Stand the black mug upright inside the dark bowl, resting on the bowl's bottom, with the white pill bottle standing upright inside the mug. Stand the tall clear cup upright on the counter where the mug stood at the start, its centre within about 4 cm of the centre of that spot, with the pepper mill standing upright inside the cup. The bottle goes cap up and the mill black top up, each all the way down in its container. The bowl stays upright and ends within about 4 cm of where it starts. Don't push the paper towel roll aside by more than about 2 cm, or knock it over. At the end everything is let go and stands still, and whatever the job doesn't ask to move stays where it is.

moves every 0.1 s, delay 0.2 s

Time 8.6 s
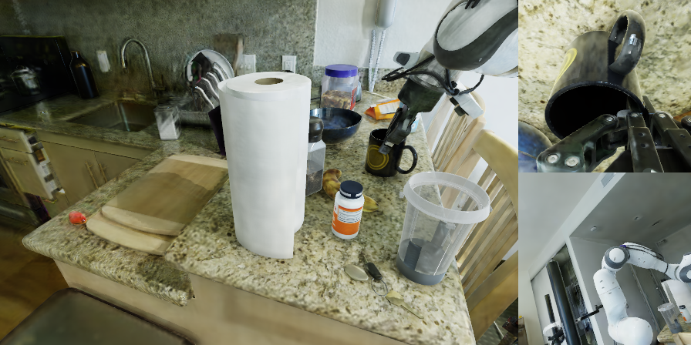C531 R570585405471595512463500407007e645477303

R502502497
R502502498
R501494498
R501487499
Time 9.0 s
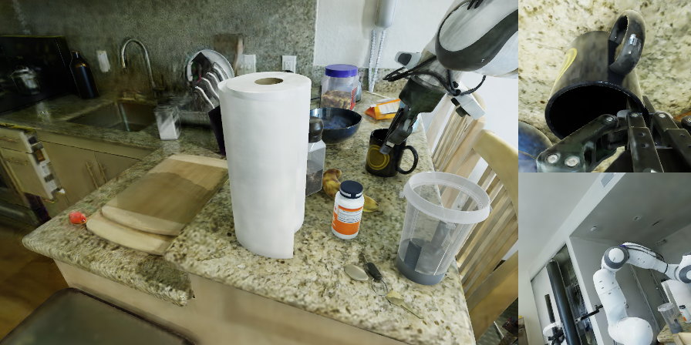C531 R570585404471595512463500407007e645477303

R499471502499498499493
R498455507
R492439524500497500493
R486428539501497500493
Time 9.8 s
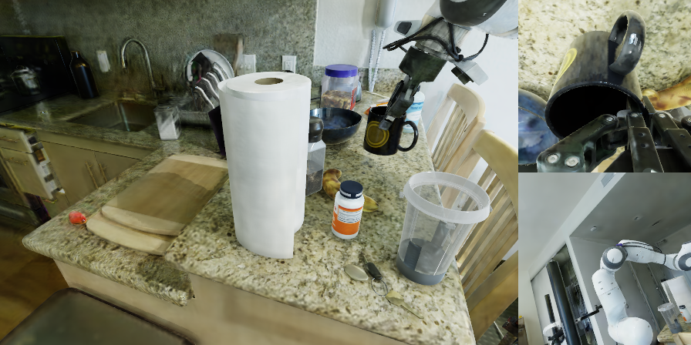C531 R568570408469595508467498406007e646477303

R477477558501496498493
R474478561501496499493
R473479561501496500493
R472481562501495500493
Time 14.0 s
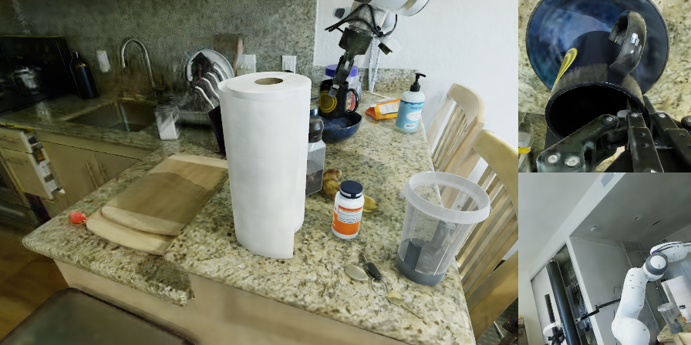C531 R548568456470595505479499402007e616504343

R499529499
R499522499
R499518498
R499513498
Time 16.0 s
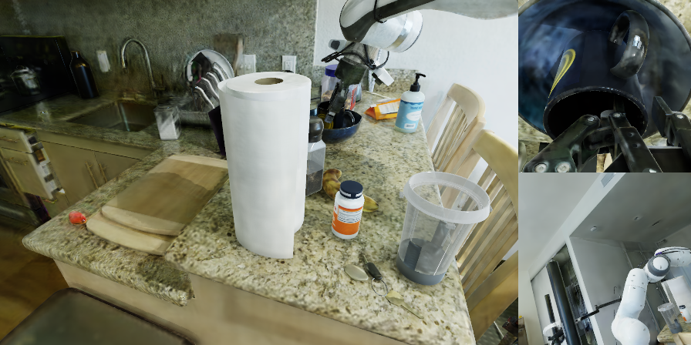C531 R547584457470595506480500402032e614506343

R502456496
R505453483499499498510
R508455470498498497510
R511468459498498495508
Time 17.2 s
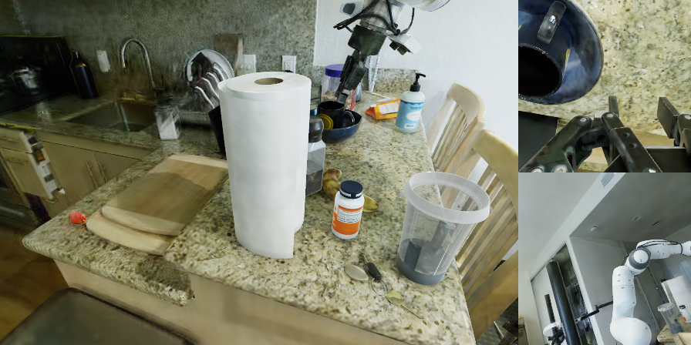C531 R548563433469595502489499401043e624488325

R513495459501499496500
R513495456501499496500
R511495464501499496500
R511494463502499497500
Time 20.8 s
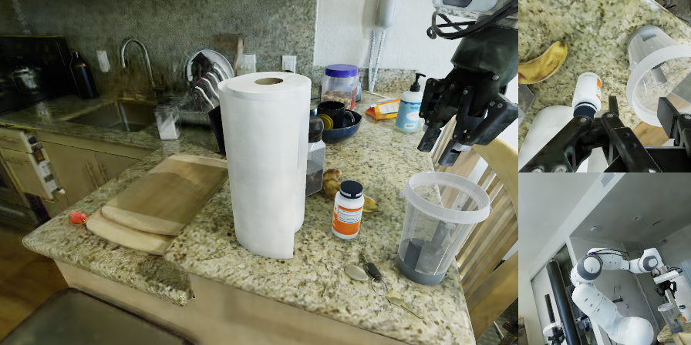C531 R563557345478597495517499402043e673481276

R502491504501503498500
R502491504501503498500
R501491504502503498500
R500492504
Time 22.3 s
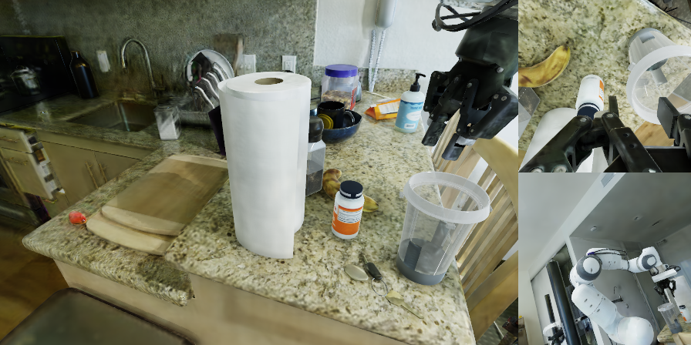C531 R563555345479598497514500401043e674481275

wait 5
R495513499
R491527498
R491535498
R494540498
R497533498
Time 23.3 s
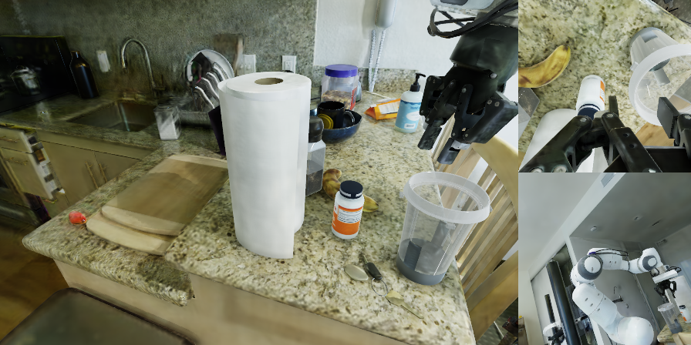C531 R562558345480598497514500401043e672480276

R499526497
R500517497
R500512496
R500508496499499502460
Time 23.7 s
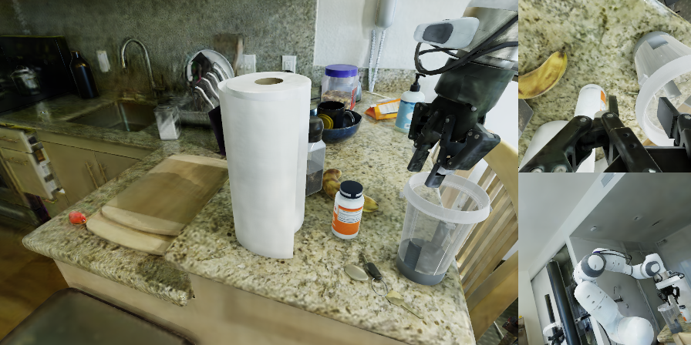C531 R561567346481598497514500401043e670479278

R500505496499499502460
R499504497499499502461
R499504497499499502470
R499503497499499502479
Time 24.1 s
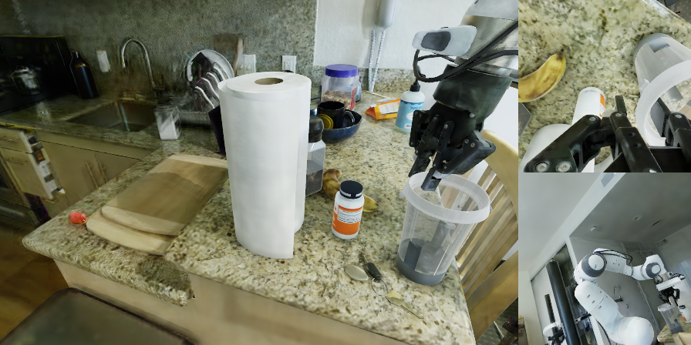C531 R561569346482598497514500401026e669479279

R499503497499499502488
R500503497499499502488
R500503497499500502488
R501503497
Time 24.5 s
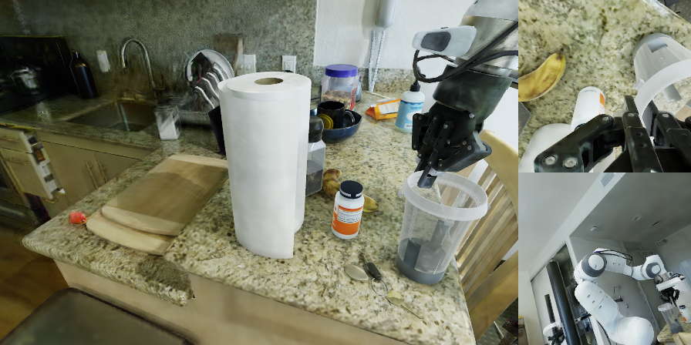C531 R561569345481598497515500401012e669479279

R502503498
R503503498
R503503498
R503495498
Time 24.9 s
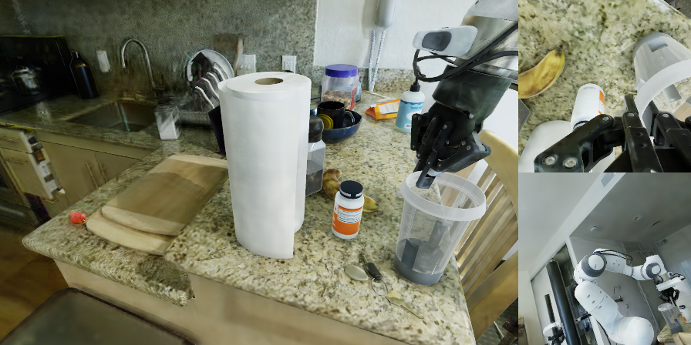C531 R560569345480598497515500401012e669479279

R502487499
R503471507500498499490
R504455516500496499490
R505450530500495500490
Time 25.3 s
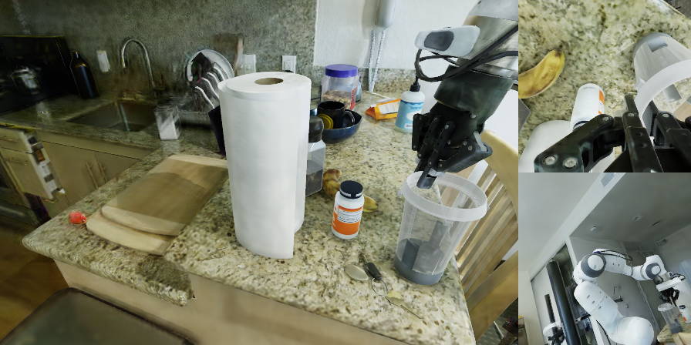C531 R561569345479598497515500401012e670479278

R506452542501495500490
R507459550501495499490
R505471542501496497490
R505480546502495496490
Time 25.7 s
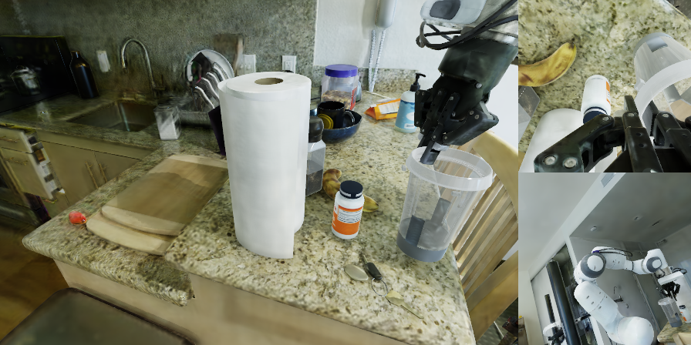C531 R562559351477597495519499402012e670479280

R505485550502495495490
R506486556502494495490
R506486548502496495490
R506485550502495495490
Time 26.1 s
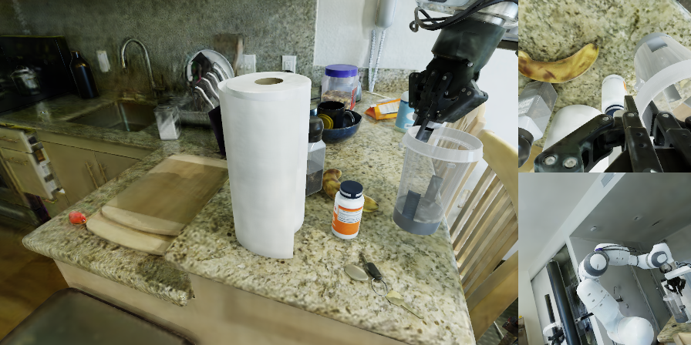C531 R563556361476597493524499403012e667478284

R506485551502494496490
R507484556502494496490
R507485548501495496490
R506485549501495496490
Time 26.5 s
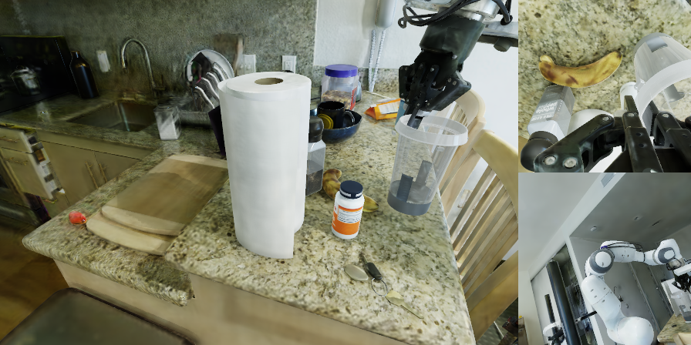C531 R564556373477597493529500404012e661477289

R505485550500494496490
R505484555500494497490
R503485546500496497490
R503486547500496497490
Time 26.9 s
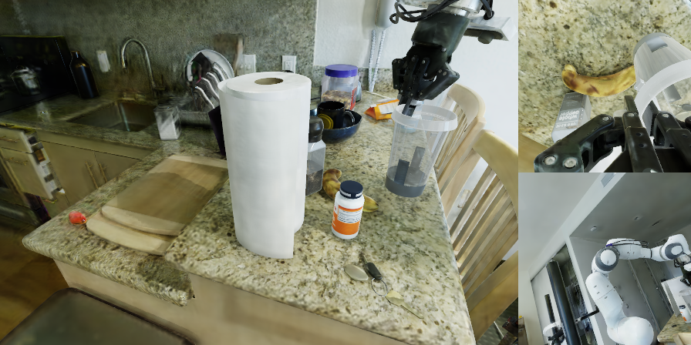C531 R567555385479597493535501406012e654476295

R502486548500495498490
R503485553499494498490
R503486545499495498490
R503491547499496498490
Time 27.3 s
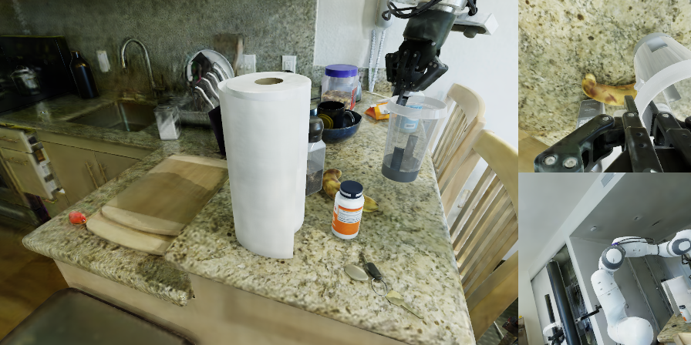C531 R568554397479598492539501408012e647477302

R502494545500496498490
R501495544500496498490
R502495540500496497490
R501493531499497497490
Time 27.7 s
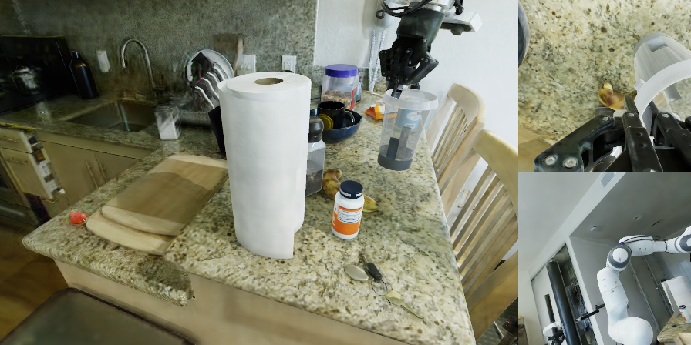C531 R569555408479597491543501410012e640478309

R500496524499498498490
R499498519
R500499515
R500498514500499499490
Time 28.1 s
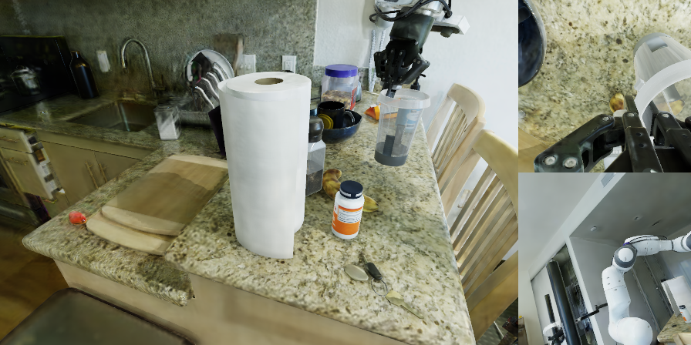C531 R570557416481598491546501411012e635481314

R500497513
R500497514500499499490
R500497515
R500497515
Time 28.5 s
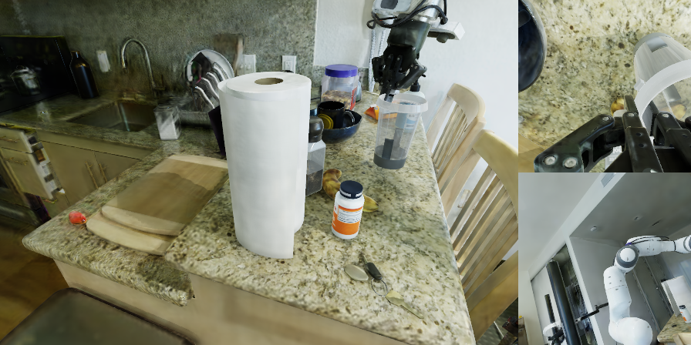C531 R570560417481598490547500412012e633482316

R499495514
R499492513
R498490512
R498489511
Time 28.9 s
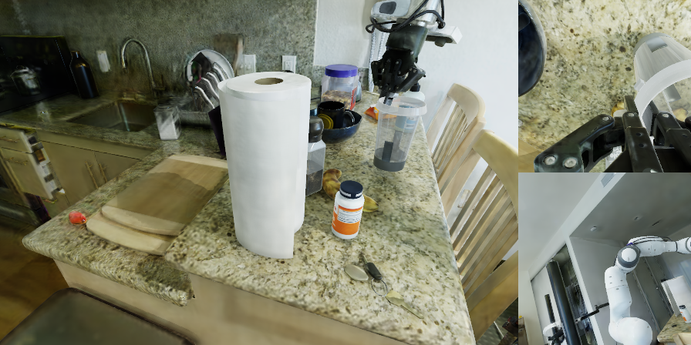C531 R570562418482598489547499412012e632482317

R499489510
R499490510
R499491508
R499494505
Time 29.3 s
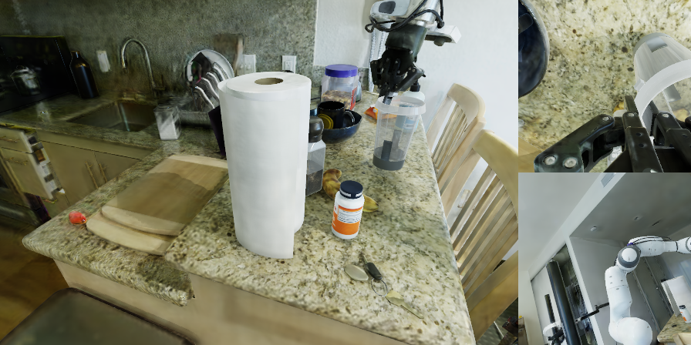C531 R570562419482598490547499412012e632483318

R499496502
R499499499
hold
R500500498
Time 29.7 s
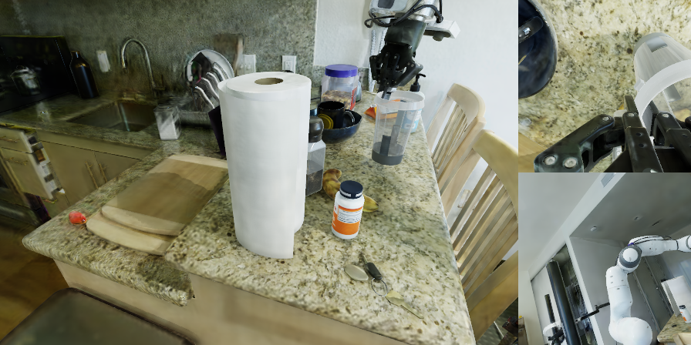C531 R570560421482598490547500412012e631483319

hold
hold
hold
hold
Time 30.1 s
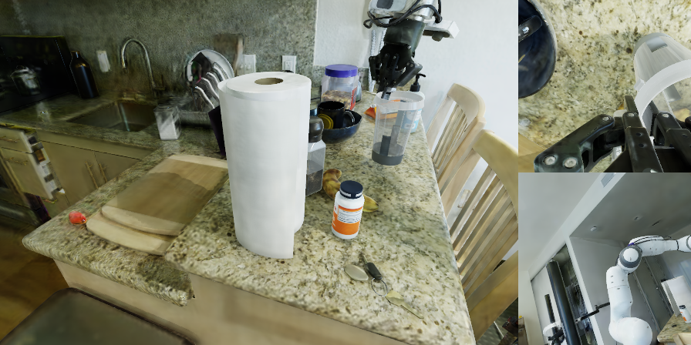C531 R570560421482598490547499412012e631483319

hold
R499509500
R498519502
R498524502
R499527503
R499524503
R500520503
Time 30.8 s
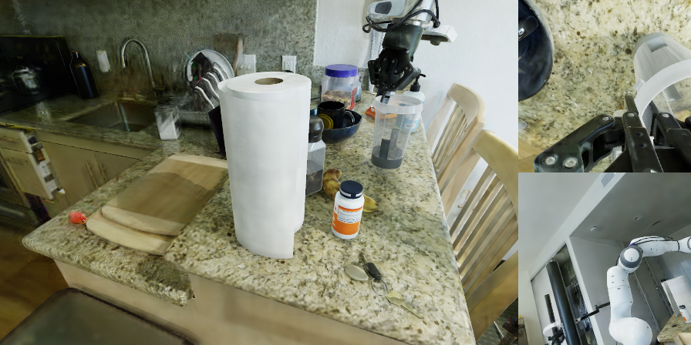C531 R570563421483598488547498412012e630484320

R500515502
R500511502
R500508501502499501520
R500506501502499501520
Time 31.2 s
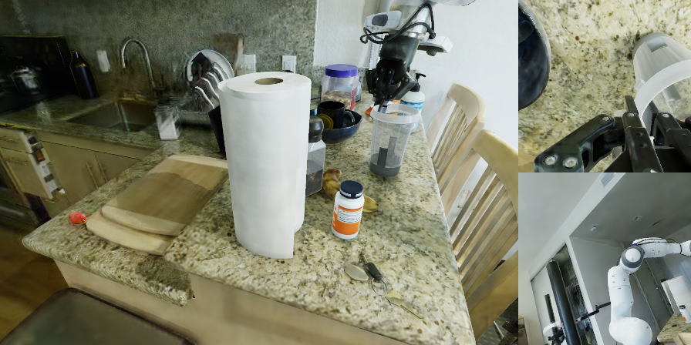C531 R570568421483598488547497412012e629485321

R500505502502499501520
R500505502502499501511
R500505502
R500505501
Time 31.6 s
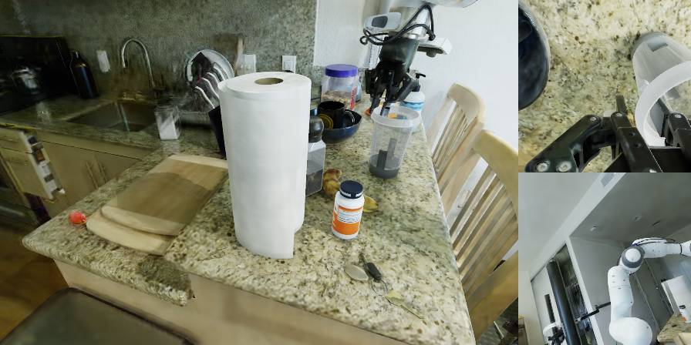C531 R570569421483598488547498412031e629485321

R500504499
R500503499
hold
hold
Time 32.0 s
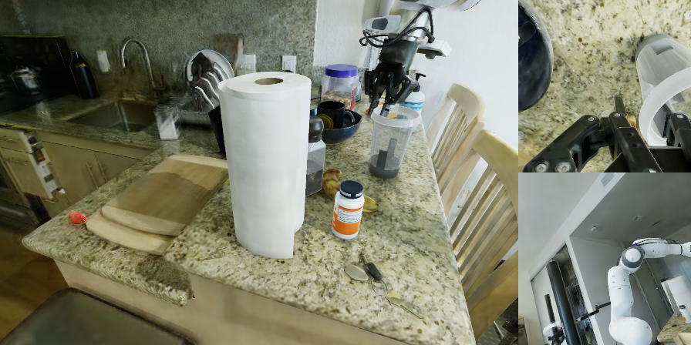C531 R569570422482598489548499412032e629485321

R500498498
R500498498
R500489498
R500481499
R500467498
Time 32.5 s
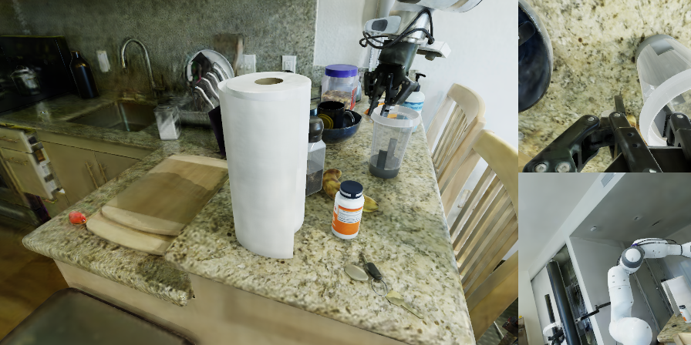C531 R569570422482598490548499412032e629484320

R500455498
R490457491500500498540
R480463485500501497540
R482478485499502495540
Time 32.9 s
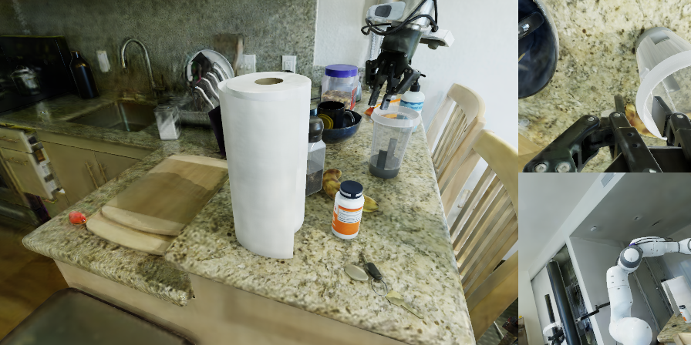C531 R568562422480598491549502413033e630483319

R477489482500502494537
R473497480500502492528
R468499477501502492520
R474499482501502493511
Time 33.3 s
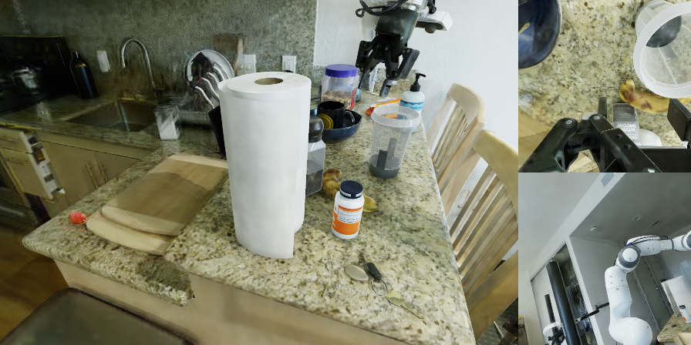C531 R561554416479597491549502413065e631482317

R473498483502502493500
R472498484502502493500
R468498482503502493500
R473498486503502494500
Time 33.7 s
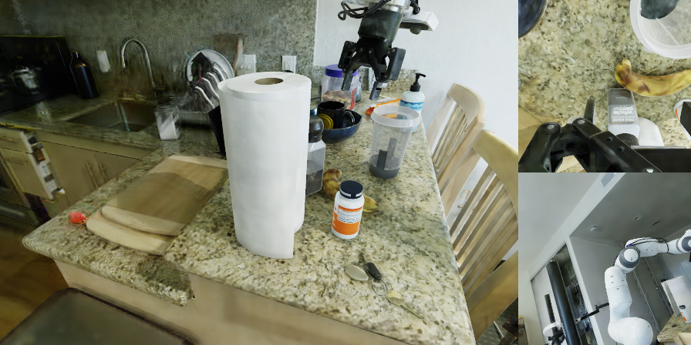C531 R550554408483598490550500413081e629482315

R471499487503503494500
R471500488503503493500
R470501489504503493500
R471502491504503493500
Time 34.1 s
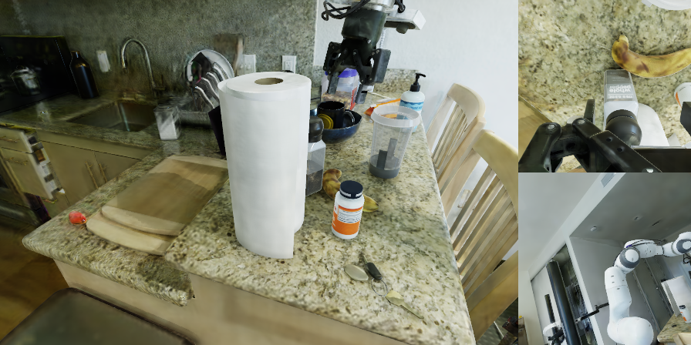C531 R541554401484598491550500413081e627483314

R479503497503503494500
R483503501503503495500
R486503503503502495500
R486502503503502495500
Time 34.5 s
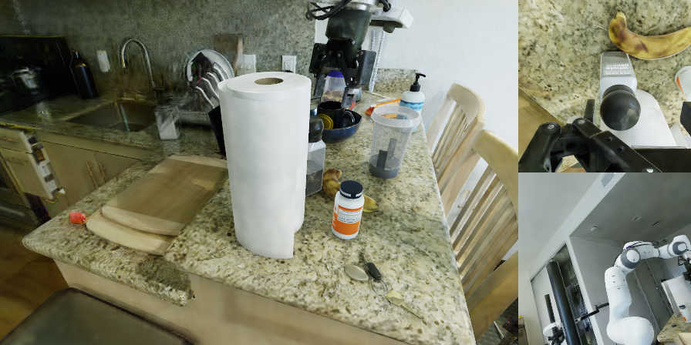C531 R533553395486599492550500413081e625483313

R486502503503502495500
R487503503503503495500
R489503504503503495500
R490503504503503495500
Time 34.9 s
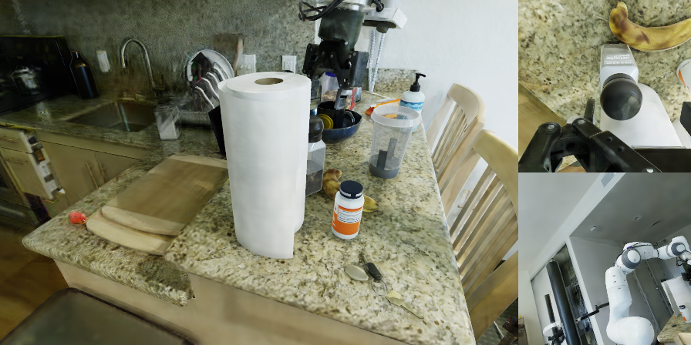C531 R530553393487599492550500413081e623483313

R490503505503502495500
R490503505503502495500
R492503506502502495500
R495503507502503495500
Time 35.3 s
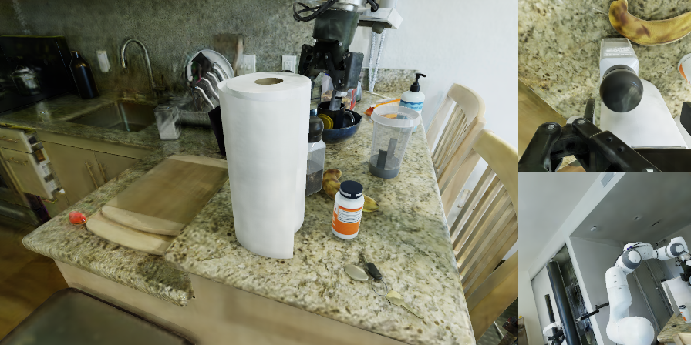C531 R527553391487599492550500413081e622484312

R497503508502503495500
R499503508502503495500
R499503508502502495500
R499503508502502495500
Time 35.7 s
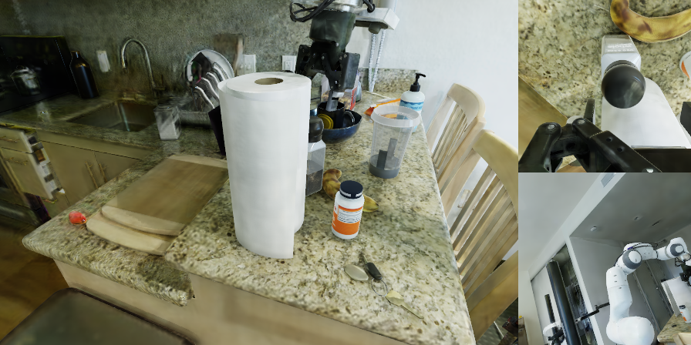C531 R526553391487599493549500413081e621484313

R499502506501502496500
R499502504501501497500
R500500503
R501499501
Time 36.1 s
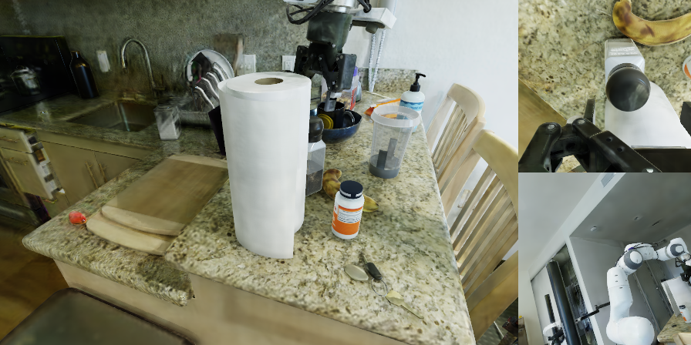C531 R525554392490599495548500412081e620485314

R502499500
R502499499
R502499499
R501500499
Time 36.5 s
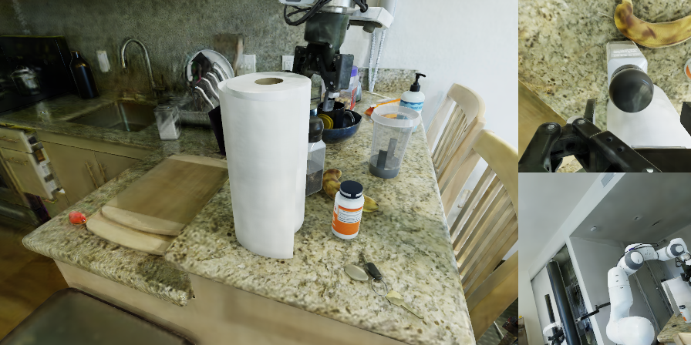C531 R525554393491600495548500412081e619486314

R501500498
R501500498
R501500498
R501500498
R498508499
R495517499
R495527499
R495535501
R495534502
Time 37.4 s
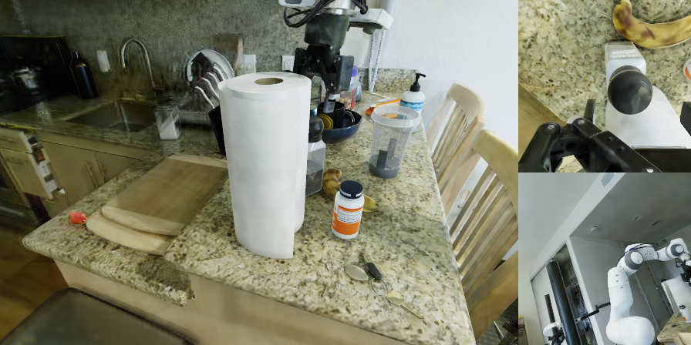C531 R525556392492600495548499412081e618486314

R496531502
R496523501
R496517501
R495512500
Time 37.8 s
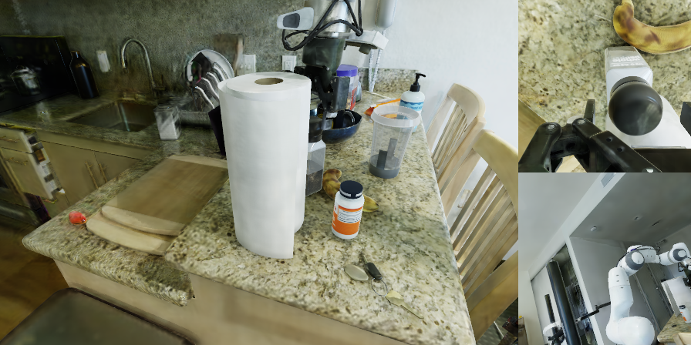C531 R525565393493600494547498412081e617487314

R495510500
R495508500500499503460
R495506501500499503460
R495505501500499503460
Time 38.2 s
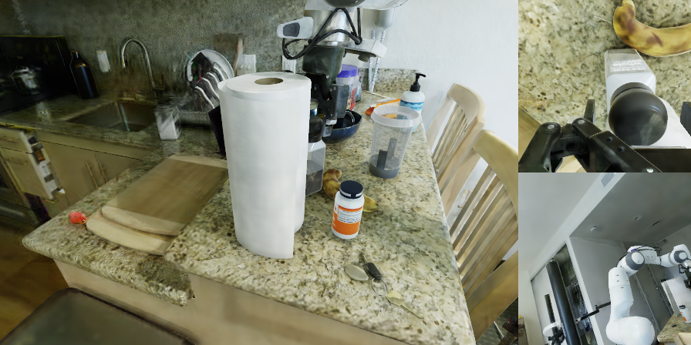C531 R525567393493600495547498412079e617487314

R495504501500499503460
R495504501500499503460
R495505500500499503460
R495505500500499502460
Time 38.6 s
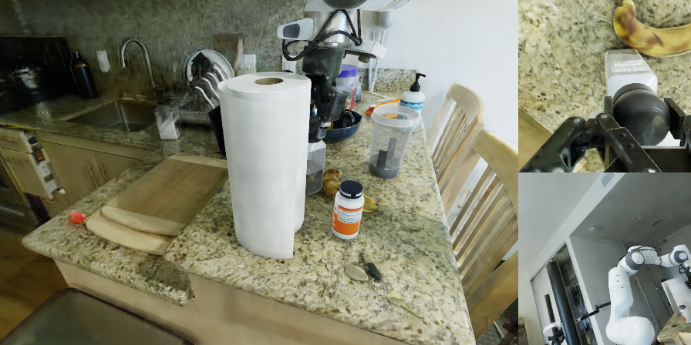C531 R525568393493600495547499412050e617487314

R496505499500499502460
R497505499499500502460
R499505499
R501505498
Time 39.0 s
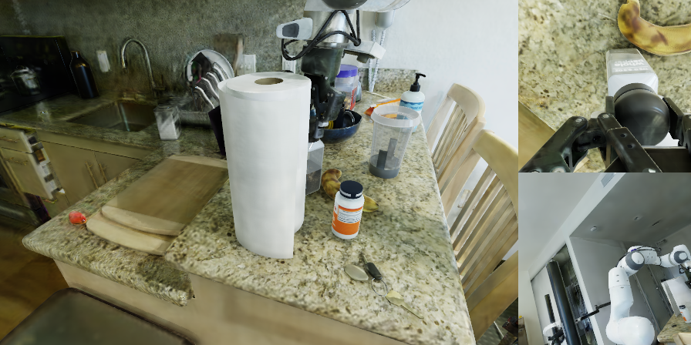C531 R524568393492600496548500412048e617487314

R501505498
R501505497
R501496497
R501488497
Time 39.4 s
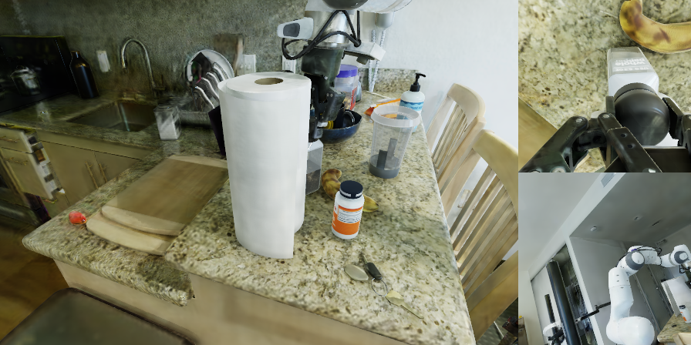C531 R524568393490599495548501412048e617487315

R503470498
R504451499
R511429502
R517414504
R517430504
R526433507
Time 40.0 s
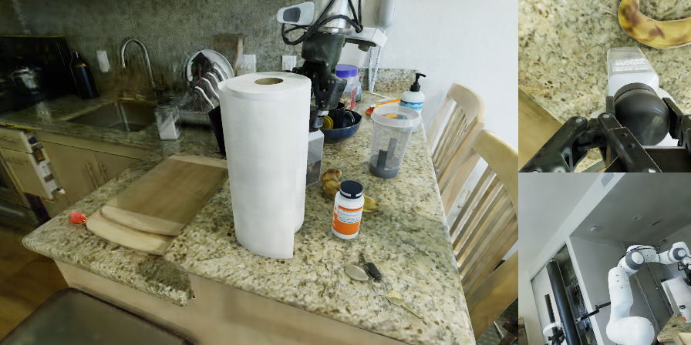C531 R524559393490599494548500412048e618486314

R534436510
R547438516501500497490
R557438521501500497490
R560446520501500497490
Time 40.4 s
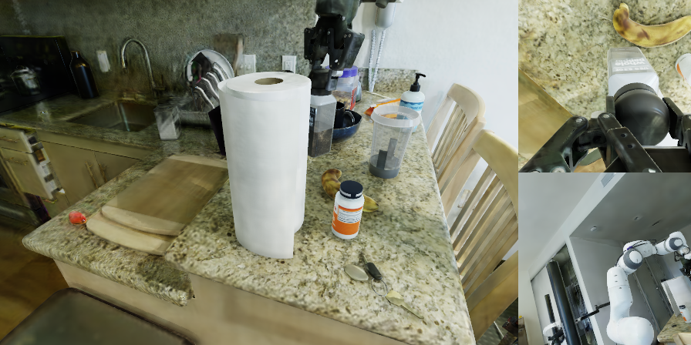C531 R530542395489599494548500412048e622485314

R557454518501501497490
R553460514501501497490
R538470508501500496490
R538472508501500496490
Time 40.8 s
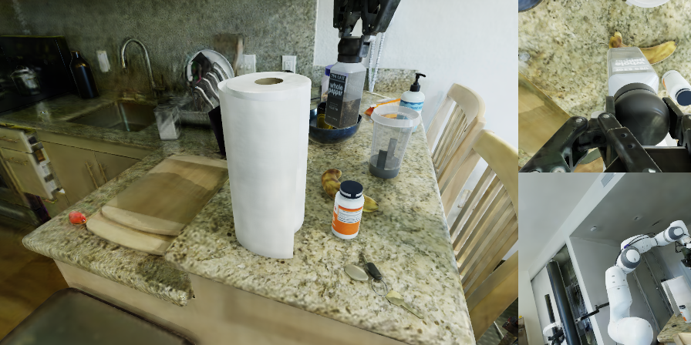C531 R545529402488599494548500412048e627483315

R542472508501500496490
R549470511502501496490
R543472509502501497490
R543475508502501497490
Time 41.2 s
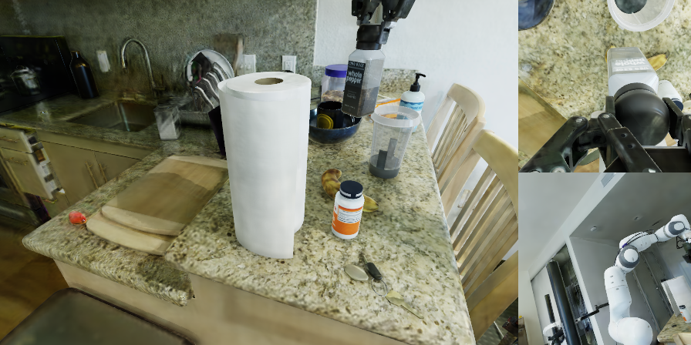C531 R554525405488599493548500412048e630482315

R541479506501501497490
R541482505501500496490
R539484504501500496490
R533486501501501496490
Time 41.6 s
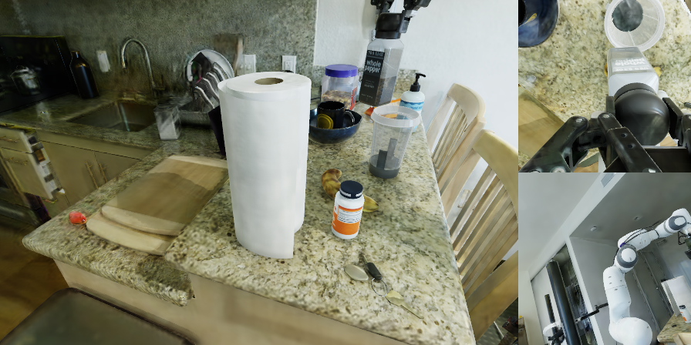C531 R565521409488599494548501412048e633481314

R527491499501501496490
R523495497500501496490
R521497496500501497490
R520497497501501497490
